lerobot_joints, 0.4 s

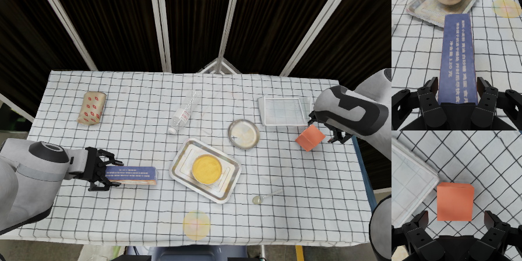R joints -8 22 -14 -118 8 139 -25, 548 -467 112, -1 0 -100, -73 -69 1, 85. L joints -5 10 25 -149 -55 127 110, 371 271 69, 2 -64 -77, -100 -2 0, 60. Camera 226 23 843, 39 -3 -92, 3 -100 4
{"right_j1.pos": -7.5, "right_j2.pos": 22.3, "right_j3.pos": -14.5, "right_j4.pos": -117.9, "right_j5.pos": 8.1, "right_j6.pos": 138.7, "right_j7.pos": -25.2, "right_grip.pos": 100, "left_j1.pos": -4.7, "left_j2.pos": 10.0, "left_j3.pos": 24.7, "left_j4.pos": -148.7, "left_j5.pos": -55.3, "left_j6.pos": 126.7, "left_j7.pos": 110.3, "left_grip.pos": 70}

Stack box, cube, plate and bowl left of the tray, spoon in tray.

{"right_j1.pos": -9.3, "right_j2.pos": 29.0, "right_j3.pos": -12.4, "right_j4.pos": -117.0, "right_j5.pos": 10.4, "right_j6.pos": 144.8, "right_j7.pos": -24.1, "right_grip.pos": 100, "left_j1.pos": -3.9, "left_j2.pos": 5.8, "left_j3.pos": 27.9, "left_j4.pos": -148.6, "left_j5.pos": -49.1, "left_j6.pos": 123.6, "left_j7.pos": 106.9, "left_grip.pos": 100}
